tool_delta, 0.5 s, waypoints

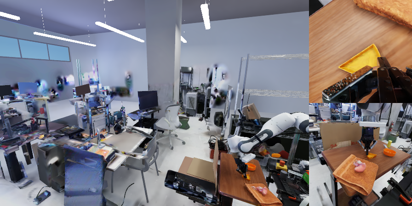R 758 861 1037, 27 91 -32, -85 8 -51, 2. Camera 888, 0 22 98, 100 0 0

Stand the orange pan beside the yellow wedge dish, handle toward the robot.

R502499503500500500515
